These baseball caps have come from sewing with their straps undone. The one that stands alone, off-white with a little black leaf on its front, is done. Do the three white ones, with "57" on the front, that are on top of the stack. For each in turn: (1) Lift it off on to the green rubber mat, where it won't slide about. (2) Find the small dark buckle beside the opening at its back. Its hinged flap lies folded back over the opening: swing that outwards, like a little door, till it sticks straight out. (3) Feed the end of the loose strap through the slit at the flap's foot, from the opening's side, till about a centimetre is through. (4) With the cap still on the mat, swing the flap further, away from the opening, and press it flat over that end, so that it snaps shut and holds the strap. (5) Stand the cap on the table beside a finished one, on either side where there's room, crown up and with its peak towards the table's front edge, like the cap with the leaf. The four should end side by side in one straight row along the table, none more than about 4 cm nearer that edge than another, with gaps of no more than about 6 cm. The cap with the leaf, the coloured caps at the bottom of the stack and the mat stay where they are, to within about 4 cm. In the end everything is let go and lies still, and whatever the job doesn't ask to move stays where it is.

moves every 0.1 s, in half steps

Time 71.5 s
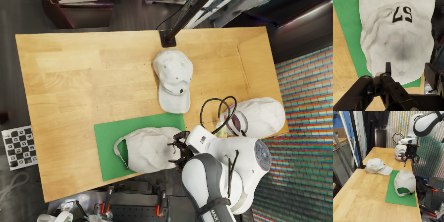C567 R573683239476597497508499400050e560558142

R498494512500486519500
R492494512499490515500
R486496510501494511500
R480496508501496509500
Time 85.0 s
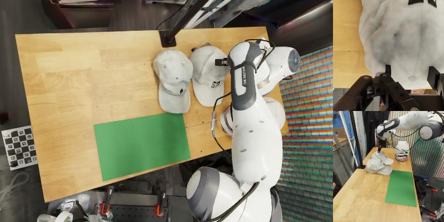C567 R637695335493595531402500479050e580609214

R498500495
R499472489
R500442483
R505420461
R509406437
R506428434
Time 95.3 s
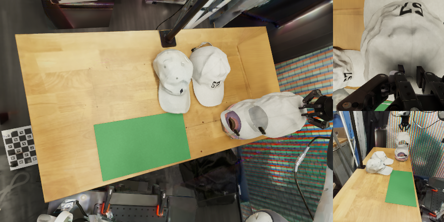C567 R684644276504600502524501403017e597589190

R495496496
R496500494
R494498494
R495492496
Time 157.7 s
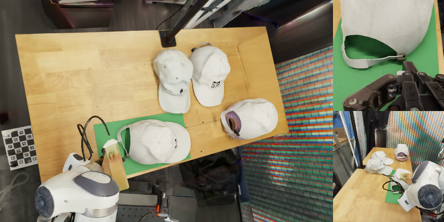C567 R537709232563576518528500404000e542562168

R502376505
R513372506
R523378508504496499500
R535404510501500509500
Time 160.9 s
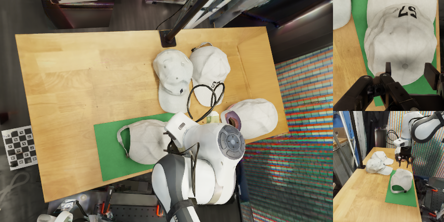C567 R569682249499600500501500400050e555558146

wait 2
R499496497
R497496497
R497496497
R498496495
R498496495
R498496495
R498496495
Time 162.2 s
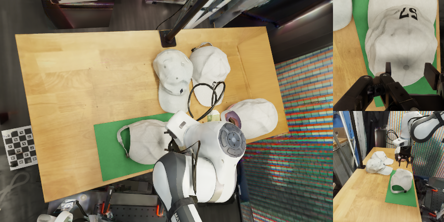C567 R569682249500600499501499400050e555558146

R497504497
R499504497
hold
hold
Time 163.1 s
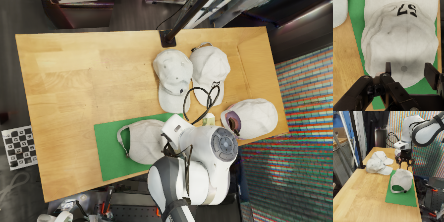C567 R567687247500600500502500400050e555558148

R494580506
R499570510
R499546515
R499528515
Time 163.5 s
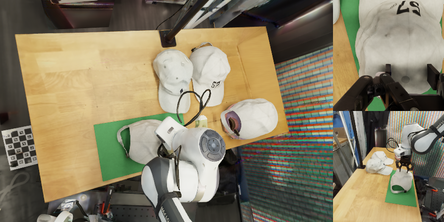C567 R567695246501600500502500400050e555558153

R497516514501506503460
R497510514501506503460
R497510514501506503460
R498510512501506503462
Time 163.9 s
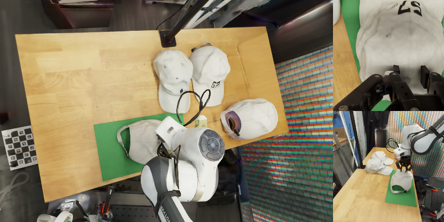C567 R567696247501600500501500400025e555558154

R499510510499504502471
R497510508499502502480
R498508506497502501483
R500504506497500501483
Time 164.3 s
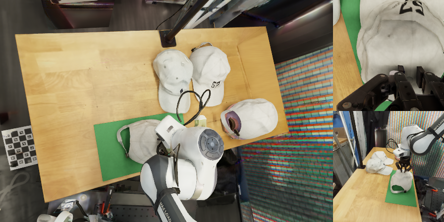C567 R567697248500600500499500400017e555559156

R501500504498500499483
hold
R499496502
R500494500
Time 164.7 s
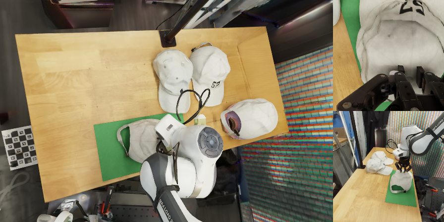C567 R567698248500600500499500400017e555559157

R500496500
R501470498
R501446496
R501424496
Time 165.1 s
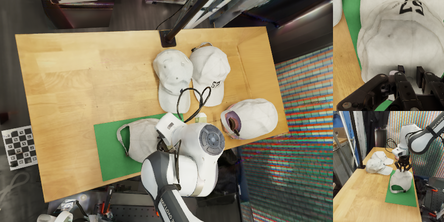C567 R567695249500600499499499400017e555559156

R502408494
R503426491
R505450487
R507474486
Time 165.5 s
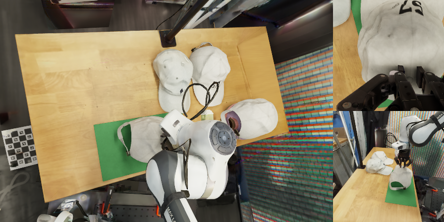C567 R566686250499600499500499400017e555558150

R507488486
R507496486
R506498487
R503500491
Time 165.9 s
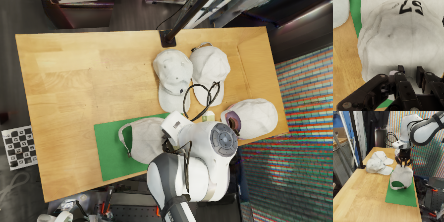C567 R567685249500600499500499400017e555558148

R502500494
hold
hold
hold
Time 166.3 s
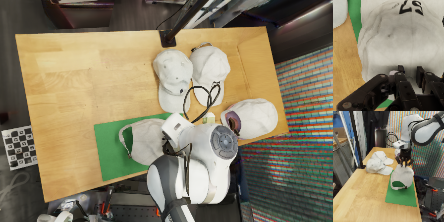C567 R567685248500600499500499400017e555558147

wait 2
R486500521502518501490
R474500540502534501490
R461500558502546501490
R454500573501552503490
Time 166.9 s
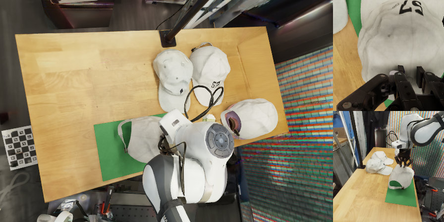C567 R564684251501600501484501401017e554558148

R451504580499556502490
R450510584499558504490
R449512586498558506490
R447512585498558506490
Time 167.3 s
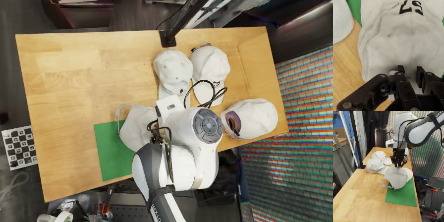C567 R557683260502600502456503410017e553558154

R447512585496558505490
R447512585496558505490
R450514584495558507490
R452514583494558506490
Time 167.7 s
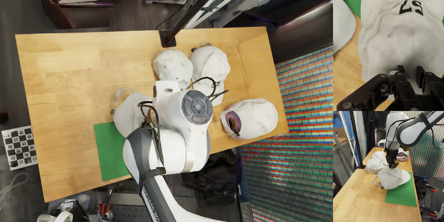C567 R552682268502600503435504424017e552560162

R452516589494556506490
R452516596494554506490
R455518605494546504490
R459520611492540504490
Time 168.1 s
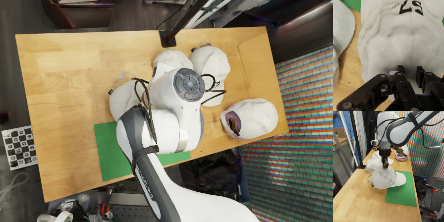C567 R546682281501600503415503447017e552563172

R467522594492530504490
R474524599492528504490
R479526603493528502490
R482526593493524502490
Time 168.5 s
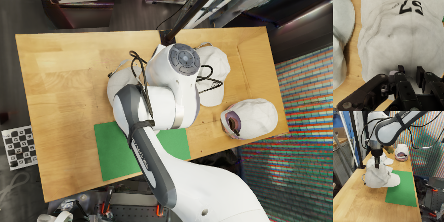C567 R544683293500600503408502461017e551568182

R481526597493524502490
R482528602493526502490
R482528593494524500490
R485542586494520500490
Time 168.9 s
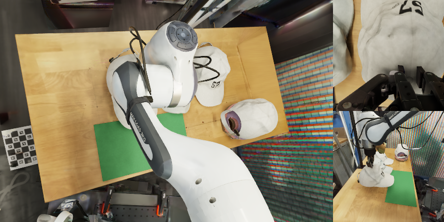C567 R543683305500600503404501472017e551573192

R486556576494518500490
R488568553494512500490
R489576537494506500490
R490570524494502500490
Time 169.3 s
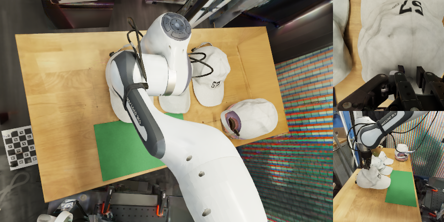C567 R542689311500600502402500478017e550579198

R491558520
R492540518
R492528518
R490522516500500500533
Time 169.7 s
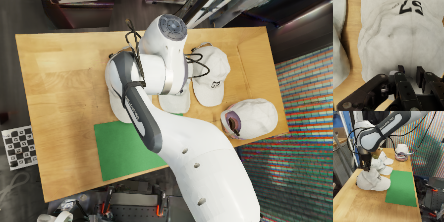C567 R542693311500600500402500478017e550581201

R490520516500500500533
R491522514498500499532
R491522514498500499524
R490522511498500499516
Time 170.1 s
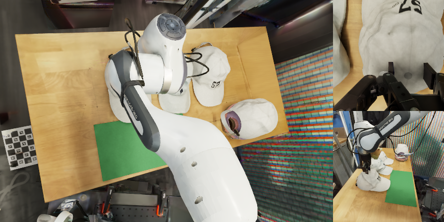C567 R542694312500600501402500478046e549582201

R493518508497500501507
R496510505
R501502503
R503498499
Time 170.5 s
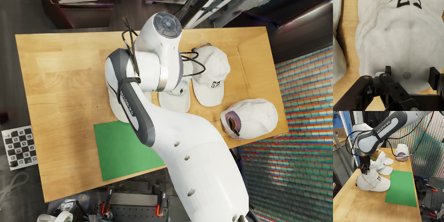C567 R541697314500600500402500479050e548584203

R503494497
R500496494
R500496494
R500498494
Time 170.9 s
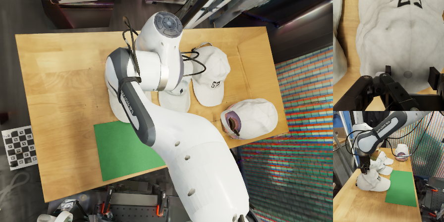C567 R541696314500600500402500479050e548584203

R500468494
R500440494
R501414490
R503398484
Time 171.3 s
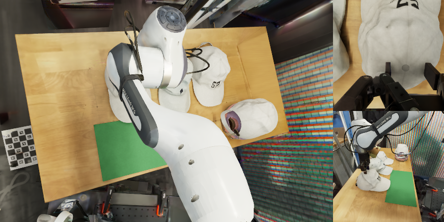C567 R541692314500600499402500479050e549583202

R503422484
R503452484
R502482488
R504498489
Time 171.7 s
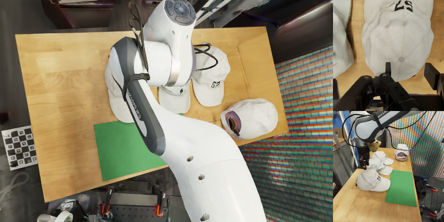C567 R541681313500600500402500478050e549579199

R503504491
R503504491
R503504491
R503502492
R502498494
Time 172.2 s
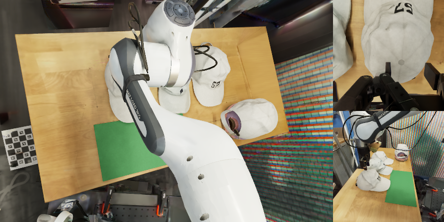C567 R541682312500600499402500478050e549579198

R503496497
R503494499
R500496500
hold
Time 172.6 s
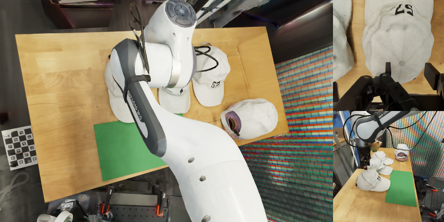C567 R542682312500600499402500478050e549579198

hold
hold
hold
hold
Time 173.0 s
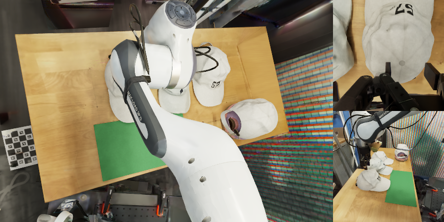C567 R542682312500600500402500478050e549578198

hold
hold
R525492494500490500500
R553482487500482500500
R581474479500474500500
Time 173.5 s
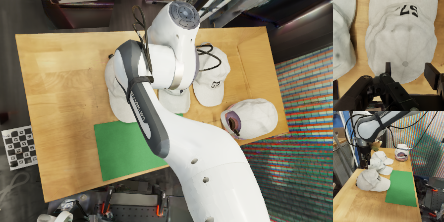C567 R545681311500600500404500473050e550578197

R570476480500480500500
R572474476500478500500
R569474473500474500500
R576472471498470499500
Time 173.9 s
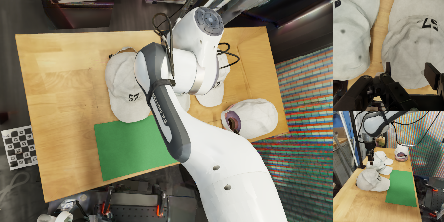C567 R555678310500600501407500463050e553575194

R559478476498478499500
R564478474498476499500
R567476470498474499500
R579472468496470499500
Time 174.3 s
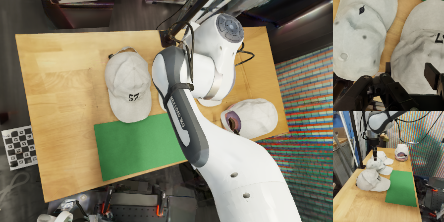C567 R566675307500600502413501451050e556573191

R562478473496478501500
R565476472496476501500
R569476471496474501500
R579474468496470501500
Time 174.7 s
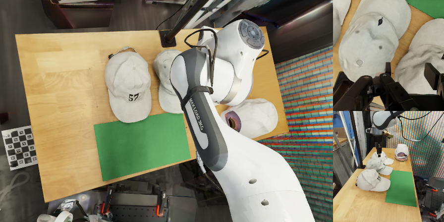C567 R576671304500600501420501440050e559572189

R562480475497478501500
R567480472497478501500
R569482471497474501500
R579482468496470501500
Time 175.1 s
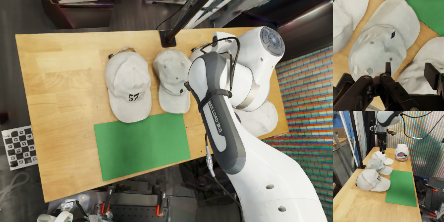C567 R589669301500600502430502429050e562571187

R562486475496478501500
R566488474496480501500
R570490476497476501500
R581488473497474501500
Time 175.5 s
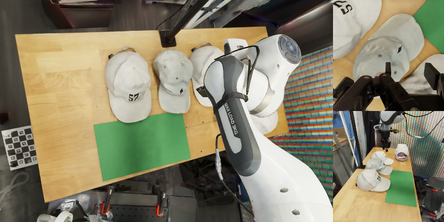C567 R599668298501600502439502421050e565570185

R565490478497480501500
R569490479497480501500
R570492480497476501500
R582492478497474503500
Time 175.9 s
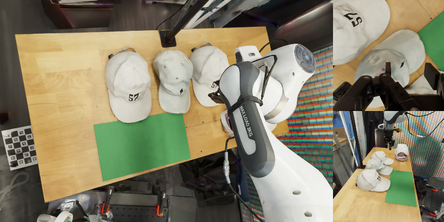C567 R610667294501600502449502414050e568570184

R567492485497480503500
R573492485497480503500
R576494488496476501500
R587496488496472501500
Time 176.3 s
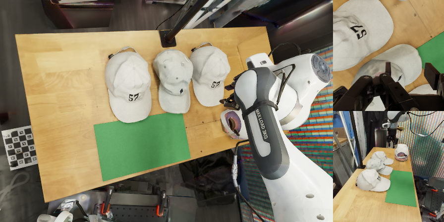C567 R621666290501600502459502409050e570570183

R570498495496480501500
R577502497497480501500
R582504497497476503500
R593504494497474503500
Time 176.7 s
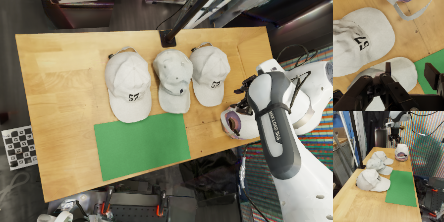C567 R631666287501600502471502404050e574571183

R577504499495480502500
R579504498497480503500
R583504499497476503500
R592502496497472503500
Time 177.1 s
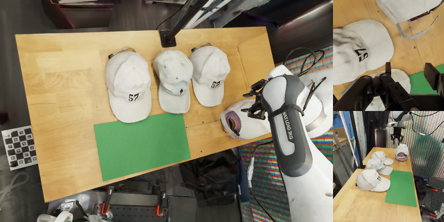C567 R643666284501600502482502402050e578573184

R576502501497480503500
R578504500497480503500
R583504499497478501500
R592504496497474501500
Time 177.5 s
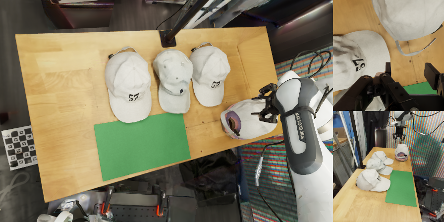C567 R654666281501600502494502400050e582576185

R577504499497480503500
R582504497497478503500
R586506496497476503500
R591506495497474503500
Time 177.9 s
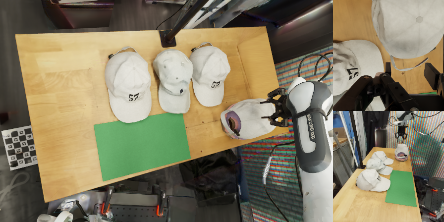C567 R665666278501600501506501400050e587579187

R577506499497480503500
R569506503497482503500
R559506506497484503500
R552506508497486501500
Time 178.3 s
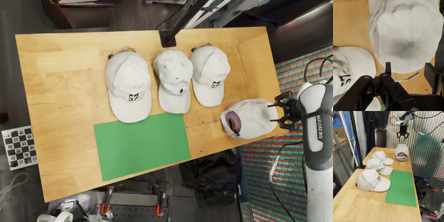C567 R674666276501600501515501401050e592583188

R549506506497488501500
R543506504497490503500
R537506504497490503500
R534506505499492504500
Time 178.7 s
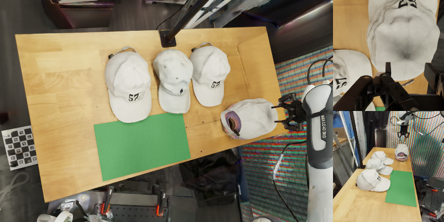C567 R679666275501600501520501402050e595586189

R530506506499494502500
R528506505499494504500
R526506505499494504500e535538508
R521506507e534536505
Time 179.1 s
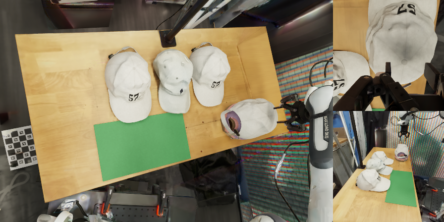C567 R682666275500600502524502403050e597588189

R519506507
R516506503
R513506505
R511506504
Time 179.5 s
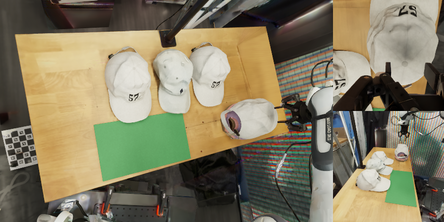C567 R682666275499600502524502403050e599589188

R511506504
R513504505
R514498507
R511492506
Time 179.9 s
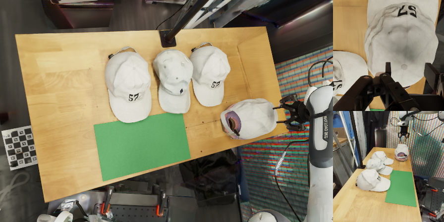C567 R683668275499600500525500403050e600591189

R506488506
R501490503
R497494501
hold
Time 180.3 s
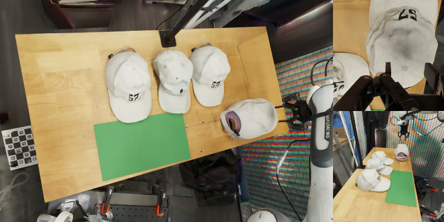C567 R684666276499600501525501403050e601592190

R496502499
R496502499
R497502497
R497502497
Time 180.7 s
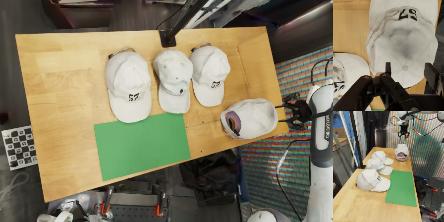C567 R684666276499600501524501403050e601592190

R497502497
R497502497
R497502497
R497502497
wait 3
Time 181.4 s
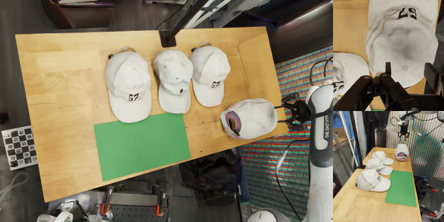C567 R684667275499600500524501403050e601592190

R500496500
R500496500
R494522500501502498500
R487546500499504497500
R487564500
R489572501
